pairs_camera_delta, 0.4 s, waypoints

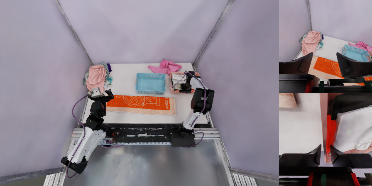R 440 -18 1050, 1 35 94, 2 -94 35, 29. L -262 -11 809, -18 -84 51, 97 -25 -6, 89. Camera 986, -3 -48 -88

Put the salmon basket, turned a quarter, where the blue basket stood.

R: position x=+5 y=-5 z=-13 rotation rx=-0.5 ry=+1.5 rz=-0.6 grip=+13 | L: position x=+7 y=-4 z=+5 rotation rx=-2.1 ry=+0.6 rz=+0.7 grip=-39
